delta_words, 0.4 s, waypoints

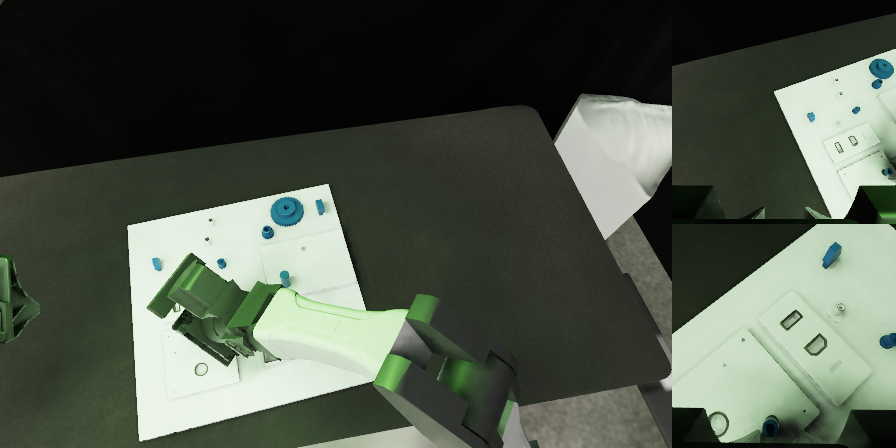R -176 798 258, -49 83 27, 48 0 88, 34. L -407 619 240, 13 73 68, 99 -3 -16, 35. Camera 827, 0 86 51, 100 0 0

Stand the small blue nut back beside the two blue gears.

R left 14 up 8 tipaway 1 ccw 1 tipleft 2 L right 0 tipaway 0 close 1
